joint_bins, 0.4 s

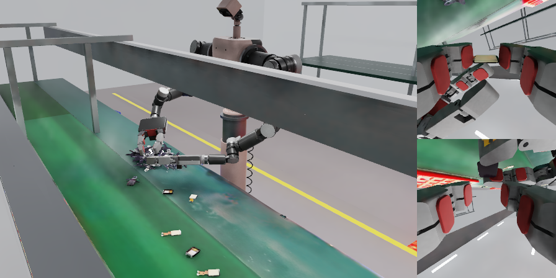R joints -75 106 -118 68 53 -35 -57, 545 80 175, 43 85 -31, -85 49 16, 56. L joints -82 -93 144 -54 -35 -45 -126, 548 92 130, 87 -49 -3, 47 80 37, 39. Torso joints 126. Base. Camera 1060 1715 855, -43 -83 -34, -89 46 0

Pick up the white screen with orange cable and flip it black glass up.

129 129 128 125 130 129 126 133 128 128 128 128 128 128 128 93 128 128 128 128
